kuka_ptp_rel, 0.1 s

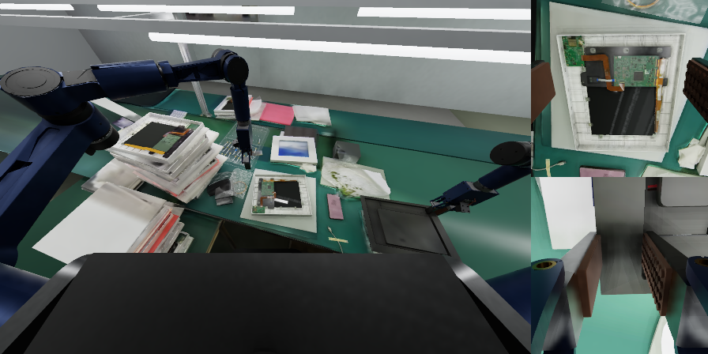R joints -38 -16 -103 -65 -51 9, 308 -722 124, -1 1 -100, 20 98 0, 25. L joints -15 77 -53 70 -87 35, 468 72 268, 0 -1 -100, 100 -2 0, 74. Torso joints 46. Base. Camera 21 -1 721, 62 1 -78, 0 -100 -1

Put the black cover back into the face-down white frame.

R: PTP_REL {A1 3.54, A2 -0.42, A3 -1.85, A4 -1.86, A5 -2.79, A6 3.16}
R: GRIP(0.0)
L: GRIP(75.0)
